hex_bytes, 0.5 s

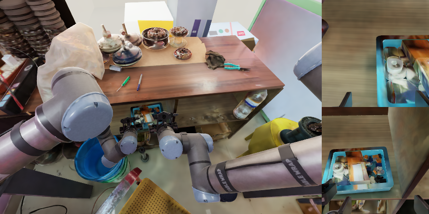R 6 660 368, -10 70 71, 99 0 14, 87. L -197 805 442, -16 66 74, 98 0 21, 88. Camera 895, 0 81 59, 100 0 0

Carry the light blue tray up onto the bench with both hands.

7FF7FE80280080080000B800800800800800800000
